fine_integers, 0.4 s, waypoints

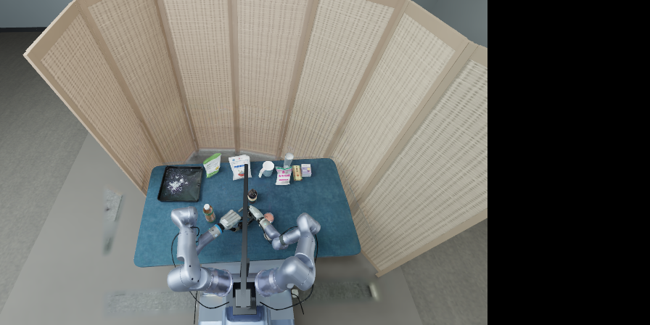R 362 11 88, -23 93 -27, 97 24 0, 78, tips -25 82 122, -44 150 131, -35 75 73, -49 70 65, -64 71 56. L 295 12 151, -18 -57 -80, 64 -69 35, 36, tips 9 94 117, 31 129 142, 37 66 97, 46 70 74, 63 69 66. Camera -108 -5 1397, 56 0 -83, -1 -100 -1
36194,1082,8791,-12016,-15349,-9101,7802,-2533,8167,12207,-4426,15026,13088,-3468,7497,7319,-4912,7012,6485,-6380,7148,5573,29500,1213,15114,24439,8259,-4984,3647,914,9400,11663,3057,12891,14236,3714,6635,9694,4623,6990,7392,6282,6923,6633

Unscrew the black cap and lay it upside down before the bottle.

40497,3942,10861,-11636,-16232,-8372,8522,-2522,8196,12190,-4423,14989,13094,-3467,7497,7317,-4912,7012,6485,-6380,7148,5572,28544,1846,14232,26273,6633,-2974,0,916,9395,11669,3056,12924,14241,3714,6635,9694,4623,6990,7392,6282,6923,6633
